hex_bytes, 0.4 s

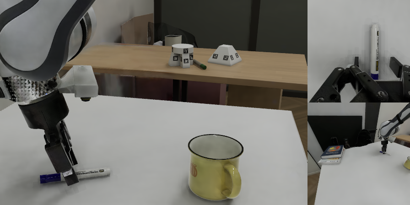R -155 364 596, 26 96 5, 23 -1 -97, 64. Camera 381, 0 35 94, 100 0 0

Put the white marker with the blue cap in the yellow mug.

8038028027FF7ED7F3F64
